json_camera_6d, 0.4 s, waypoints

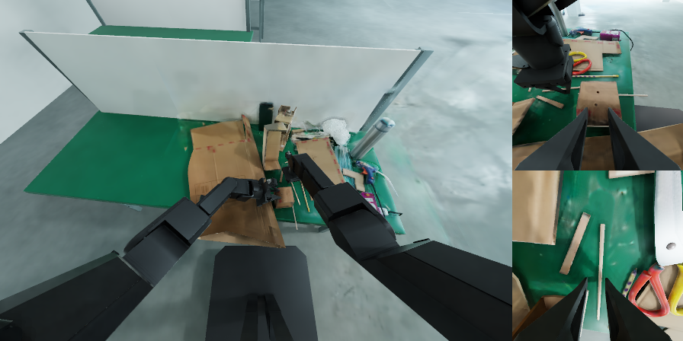R 172 49 758, -1 50 86, 98 -18 11, 26. L 91 101 655, 86 18 48, 10 86 -49, 30. Base. Camera 701, 0 -50 -86
{"right": {"position": [0.172, 0.049, 0.758], "rotation": [-0.214, -0.844, 0.492, 0.977, -0.180, 0.115], "gripper": 0.026}, "left": {"position": [0.091, 0.101, 0.655], "rotation": [0.503, -0.470, -0.725, 0.099, 0.865, -0.492], "gripper": 0.030}, "base": [0.000, 0.000, 0.000]}

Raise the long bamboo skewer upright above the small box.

{"right": {"position": [0.174, 0.049, 0.758], "rotation": [-0.212, -0.845, 0.491, 0.977, -0.181, 0.112], "gripper": 0.027}, "left": {"position": [0.091, 0.101, 0.655], "rotation": [0.502, -0.471, -0.725, 0.099, 0.864, -0.493], "gripper": 0.029}, "base": [0.000, 0.000, 0.000]}
